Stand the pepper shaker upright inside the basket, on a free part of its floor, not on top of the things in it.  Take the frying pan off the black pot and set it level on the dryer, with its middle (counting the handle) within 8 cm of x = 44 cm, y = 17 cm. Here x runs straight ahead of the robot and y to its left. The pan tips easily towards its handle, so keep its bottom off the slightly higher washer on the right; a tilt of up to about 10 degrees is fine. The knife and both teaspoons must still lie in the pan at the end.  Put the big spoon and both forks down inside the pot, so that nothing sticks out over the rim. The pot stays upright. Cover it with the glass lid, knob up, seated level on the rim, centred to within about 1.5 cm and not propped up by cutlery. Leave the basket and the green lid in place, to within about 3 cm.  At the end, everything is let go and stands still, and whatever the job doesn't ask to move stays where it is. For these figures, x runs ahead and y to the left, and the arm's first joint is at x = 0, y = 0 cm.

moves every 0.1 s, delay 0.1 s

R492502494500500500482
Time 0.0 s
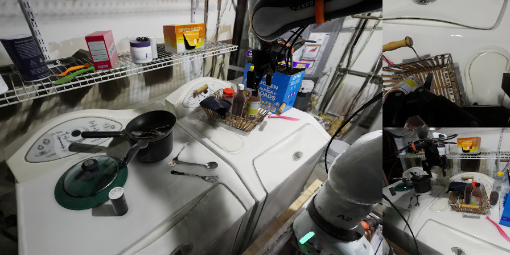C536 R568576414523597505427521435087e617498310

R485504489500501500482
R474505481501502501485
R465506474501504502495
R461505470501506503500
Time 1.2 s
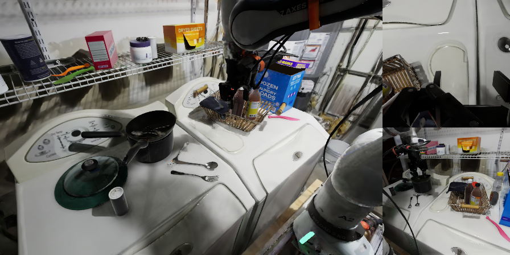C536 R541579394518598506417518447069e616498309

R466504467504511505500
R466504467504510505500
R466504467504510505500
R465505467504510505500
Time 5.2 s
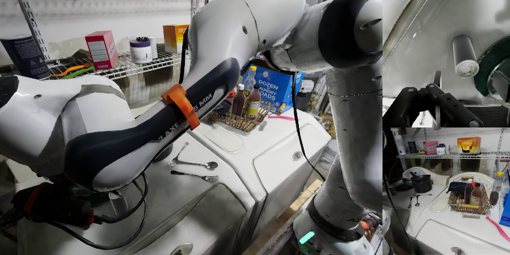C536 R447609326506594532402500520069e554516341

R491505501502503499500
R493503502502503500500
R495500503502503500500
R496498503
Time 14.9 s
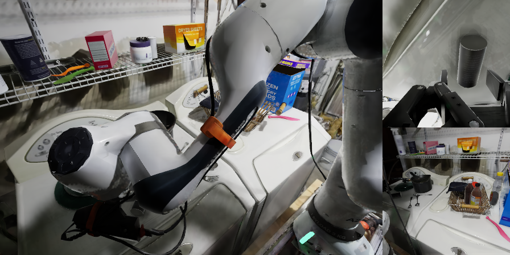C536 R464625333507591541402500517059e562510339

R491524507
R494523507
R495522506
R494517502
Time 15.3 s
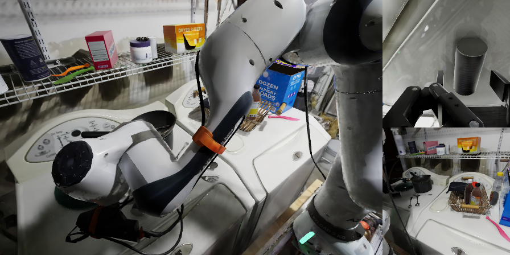C536 R463631336508590543401501517063e558514341

R495515501
R495513500
R495513500
R495511499
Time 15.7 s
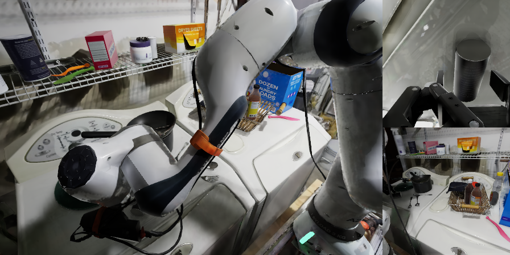C536 R463635338508590543402501517063e556515343

R496511499
R496512499
R497513499
R497512499
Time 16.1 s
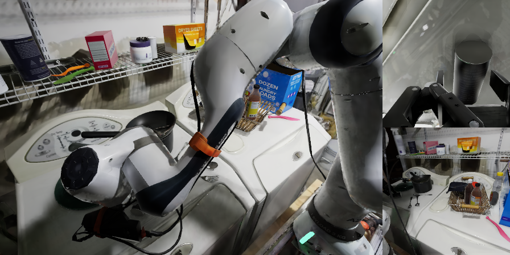C536 R463637339508590543402501517063e555516343

R497510498
R497507497
R497505496
R497504496
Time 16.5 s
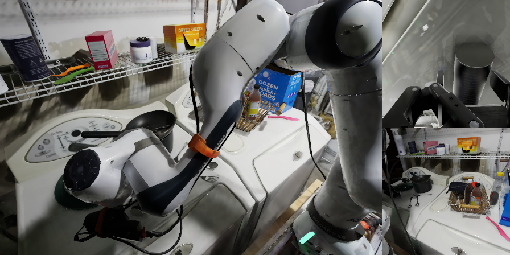C536 R463638339508590543402501517063e555517344

R498504497
R500503499
R501502500
hold
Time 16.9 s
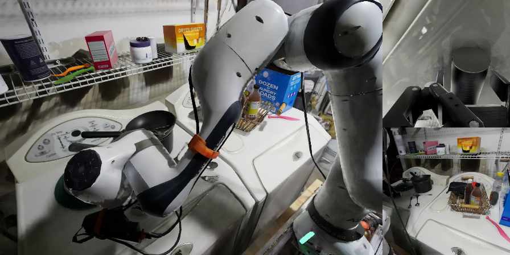C536 R462639338507591541401500517063e554517344

hold
hold
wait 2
R501499501501500500460
R500499501501500500460
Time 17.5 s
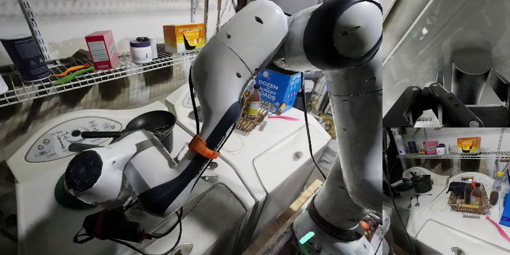C536 R462640338507591541401500517061e554517344

R501499500501500500460
R501499500500500500460
R501499500500500499460
R501499500500500499460
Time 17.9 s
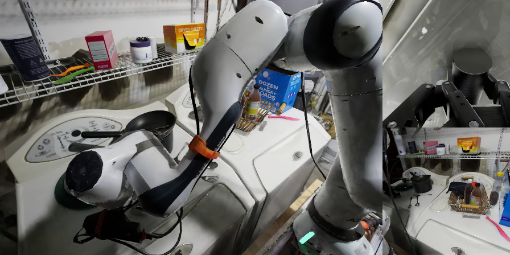C536 R462640338507591542401499517040e554517344

R501499500500500499460
R501499500500500499460
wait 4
R502491498
R503484496500501499490
R509477487500505500490
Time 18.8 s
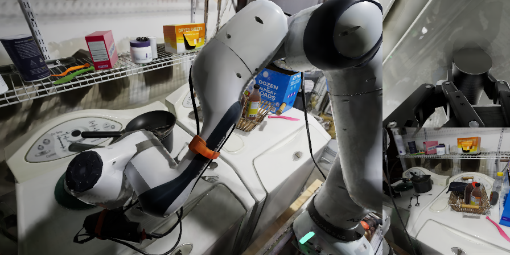C536 R462640338507591542401500517040e555517344

R515471478500508500490
R523472474500512500490
R529474473501515500490
R537480483501517500490
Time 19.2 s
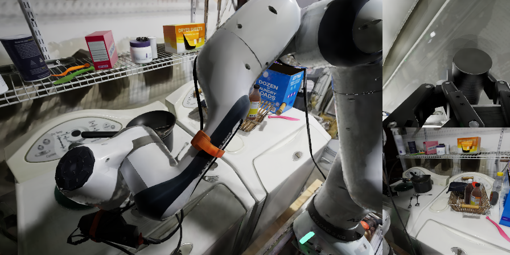C536 R465633333511591540403501525040e557514341

R542485494501518500490
R544490507501518501490
R544493517501518501490
R537499526501518501490
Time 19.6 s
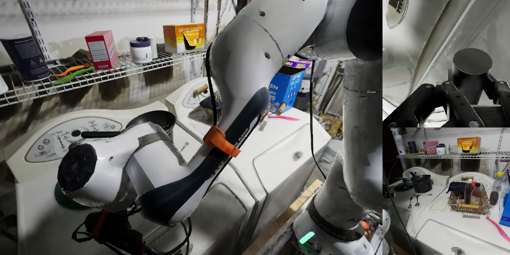C536 R476630330518590539408501540040e562510338

R529504530500517502490
R518505523499513502490
R510509519499510503490
R505511514499509503490
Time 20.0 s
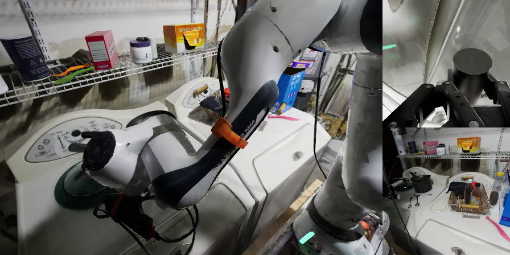C536 R485631339525589537415502553040e567507338

R503512511499508503490
R501512509499507503490
R499510506498505503490
R498511503498503502490
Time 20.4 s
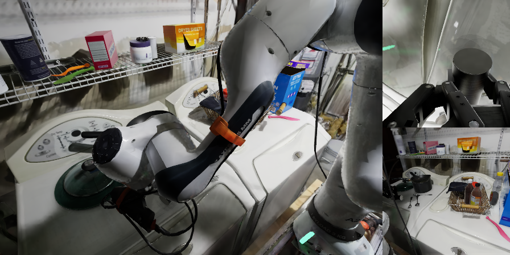C536 R487633343527589536419501559040e567507339

R497513501498503502490e495503499
R496514499498502502490e494503499
R496515498498502502490
R496515496498502502490
